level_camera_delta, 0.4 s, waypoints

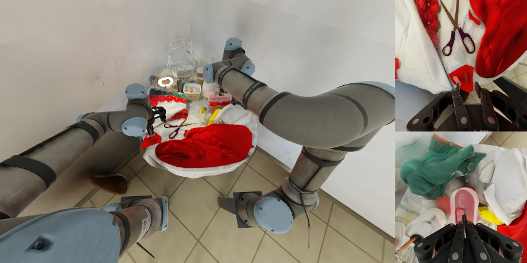R 173 617 606, 0 100 -1, 6 -1 -100, 1. L -257 655 333, -11 99 -4, 38 0 -93, 44. Camera 762, 2 89 46, 100 -3 0

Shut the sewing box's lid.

R500508488501501500499 L500500500500501500501
